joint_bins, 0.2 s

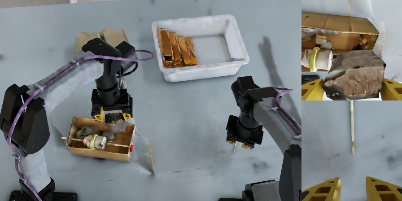R joints 12 74 49 -65 0 29, 188 -269 81, -1 0 -100, -29 -96 0, 24. L joints -37 102 92 -86 11 -38, 219 104 156, -21 -9 -97, 5 -100 8, 59. Camera -271 -20 1053, 52 2 -85, 4 -100 0

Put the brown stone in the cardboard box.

127 134 113 147 128 128 65 127 131 126 131 128 127 53
